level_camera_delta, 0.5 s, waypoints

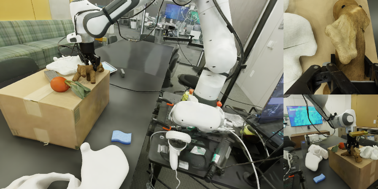R -255 342 785, 9 98 15, 92 -2 -39, 48. Camera 651, 8 52 85, 99 -14 0

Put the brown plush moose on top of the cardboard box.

R497502509504502501532
